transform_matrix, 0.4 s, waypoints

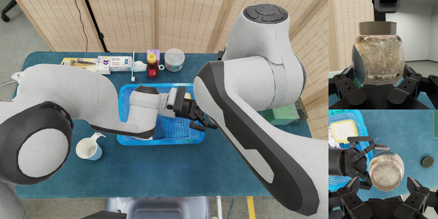R 478 -155 281, -6 -9 -99, -7 -99 9, 85. L 482 -170 195, -14 -98 12, -99 14 0, 82. Camera 215 15 826, 39 2 -92, 10 -99 2
right matrix: 0.996 -0.070 -0.057 0.478 -0.075 -0.993 -0.087 -0.155 -0.050 0.091 -0.995 0.281; gripper: 0.085
left matrix: 0.018 -0.990 -0.141 0.482 0.122 0.142 -0.982 -0.170 0.992 0.001 0.124 0.195; gripper: 0.082

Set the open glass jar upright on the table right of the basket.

right matrix: 0.995 -0.086 -0.042 0.483 -0.091 -0.987 -0.130 -0.162 -0.030 0.133 -0.991 0.275
left matrix: 0.018 -0.990 -0.141 0.482 0.122 0.142 -0.982 -0.170 0.992 0.000 0.124 0.196; gripper: 0.042
